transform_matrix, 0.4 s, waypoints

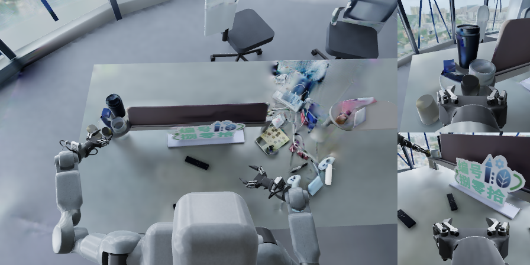R 364 -277 173, 56 59 -57, 72 -69 0, 89. L 619 487 185, 79 -36 -50, -41 -91 1, 81. Camera 17 -2 1394, 44 -3 -90, -4 -100 1
right matrix: 0.397 0.724 0.564 0.364 0.414 -0.689 0.594 -0.277 0.819 -0.003 -0.574 0.173; gripper: 0.089
left matrix: 0.462 -0.406 0.788 0.619 -0.198 -0.914 -0.355 0.487 0.865 0.008 -0.502 0.185; gripper: 0.081

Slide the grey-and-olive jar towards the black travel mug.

right matrix: 0.397 0.725 0.563 0.364 0.414 -0.689 0.594 -0.277 0.819 -0.003 -0.574 0.173
left matrix: 0.459 -0.405 0.790 0.628 -0.199 -0.914 -0.353 0.484 0.866 0.005 -0.501 0.181; gripper: 0.077
